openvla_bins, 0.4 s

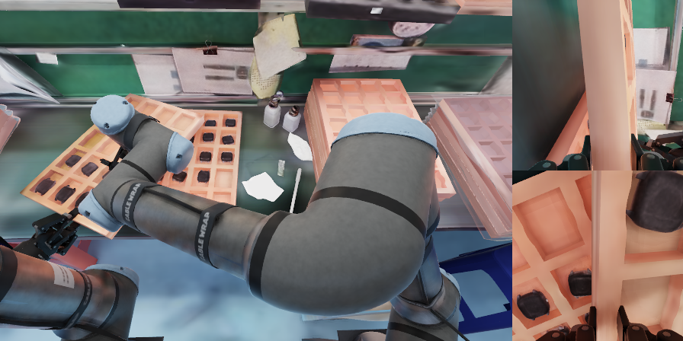R -294 -23 769, -7 27 96, -91 -42 5, 21. L -495 127 692, 37 -60 71, 12 -72 -68, 34. Camera 774, 2 -55 -84

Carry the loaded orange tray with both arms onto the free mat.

110 129 134 128 122 119 0 117 135 130 128 123 119 0
